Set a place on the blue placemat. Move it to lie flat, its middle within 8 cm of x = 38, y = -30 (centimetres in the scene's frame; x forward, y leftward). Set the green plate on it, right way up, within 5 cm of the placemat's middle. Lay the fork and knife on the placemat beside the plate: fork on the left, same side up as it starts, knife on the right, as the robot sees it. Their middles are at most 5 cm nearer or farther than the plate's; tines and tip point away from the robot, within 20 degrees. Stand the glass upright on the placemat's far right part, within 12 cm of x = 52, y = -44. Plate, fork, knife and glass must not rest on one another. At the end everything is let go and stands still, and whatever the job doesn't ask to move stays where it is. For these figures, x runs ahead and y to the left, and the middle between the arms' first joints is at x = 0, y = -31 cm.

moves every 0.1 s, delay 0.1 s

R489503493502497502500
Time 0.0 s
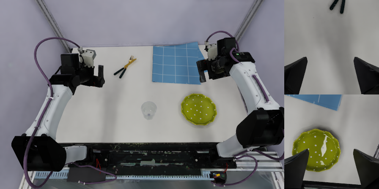C560 R579667367499586550598490519089 L435664367519568571597499475089

R477506486505493504500
R466508480508490506500
R458499480513487508500
R458491487516488509500
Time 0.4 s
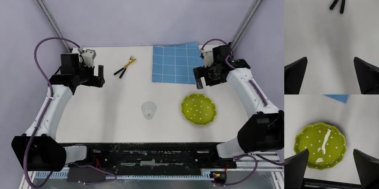C560 R574673360494588548596492526089 L435664367519568571597499475089

R459492490517488510500
R458495490516489511500
R458498489515489511500
R456496489515489511500
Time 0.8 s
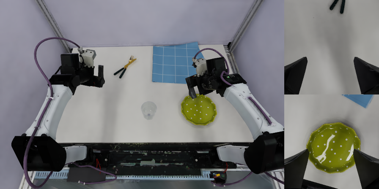C560 R563675353482582555592495538089 L435664367519568571597499475089

R455495489515489512500
R457494490515489512500
R457495489515489512500
R456495488515489512500
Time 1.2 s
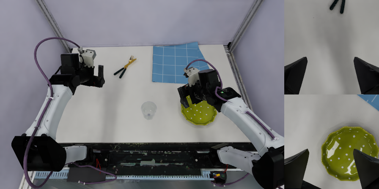C560 R551679346469575558587498549089 L435664367519568571597499475089

R456494488514490512500
R456494488514490513500
R456493489514491513500
R458493490514491513500
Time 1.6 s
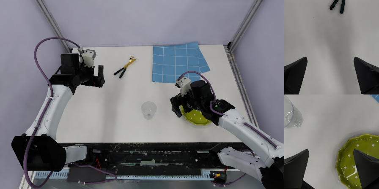C560 R538682338455568558579500561089 L435664367519568571597499475089

R458492490514492513500
R462490493514493513500
R466488495514495512500
R471486498512497512500
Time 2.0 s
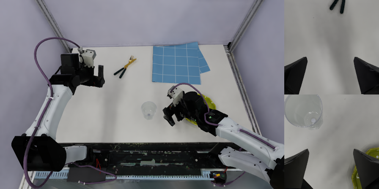C560 R527686331443560556570500571089 L435664367519568571597499475089

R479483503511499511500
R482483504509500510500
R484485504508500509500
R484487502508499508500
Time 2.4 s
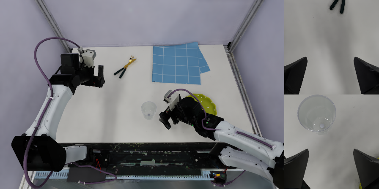C560 R522686329437554557567499575089 L435664367519568571597499475089

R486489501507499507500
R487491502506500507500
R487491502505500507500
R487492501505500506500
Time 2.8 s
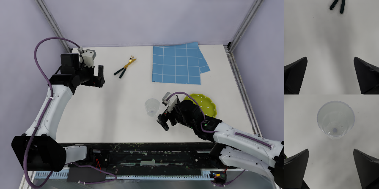C560 R518686328434550556564498577089 L435664367519568571597499475089

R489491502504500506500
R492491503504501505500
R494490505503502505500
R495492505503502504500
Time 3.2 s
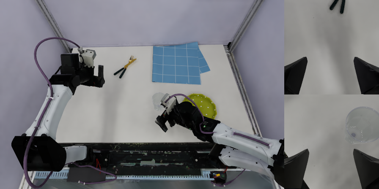C560 R516686327432548556563498578089 L435664367519568571597499475089

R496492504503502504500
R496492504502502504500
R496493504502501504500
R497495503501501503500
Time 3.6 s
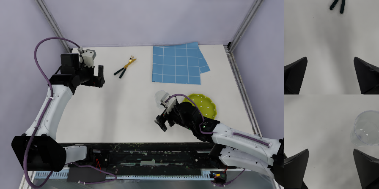C560 R516685328432546557564498577089 L435664367519568571597499475089

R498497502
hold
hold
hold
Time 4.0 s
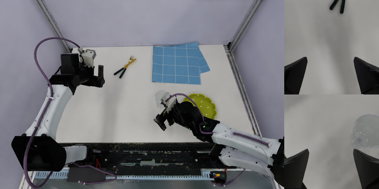C560 R515684328431543558564499577089 L435664367519568571597499475089

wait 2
R511501508500504499500
R520501517500509499500
R529501524500513499500
R534500528500515500500
R532503528499515499500
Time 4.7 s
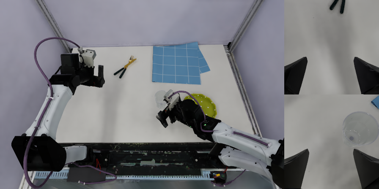C560 R520684333437544564571499571089 L435664367519568571597499475089

R529506528498514498500
R514519525494509494500
R501530524489505491500
R493522519491501493500
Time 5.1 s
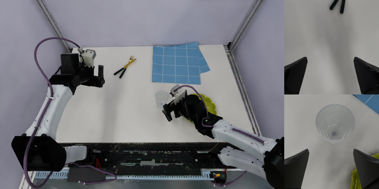C560 R528690341448550569579499561089 L435664367519568571597499475089

R486511523493500495500
R484504525495500496500
R481505528495500497500
R482508526496500497500
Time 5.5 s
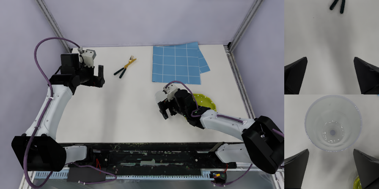C560 R525699346453562564580499560089 L435664367519568571597499475089

R483506524497500498500
R482502526498500499500
R485496522
R490492515
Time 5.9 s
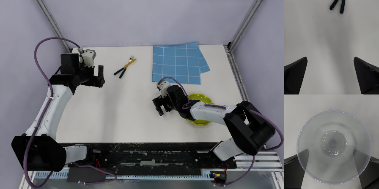C560 R521704352456567560580499560089 L435664367519568571597499475089

R496490509501500501481
R497490507501500501481
R497490507501500501486
R497490507501500501491
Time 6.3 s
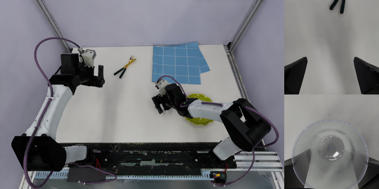C560 R520705353456567560580499560079 L435664367519568571597499475089

R496490507502500502491
R497491506502500502491
R498481502
R498469501
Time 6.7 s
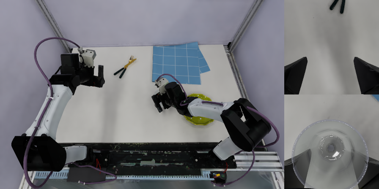C560 R519703355456567560580499560079 L435664367519568571597499475089

R498456501
R499447500
R501460498
R503479495
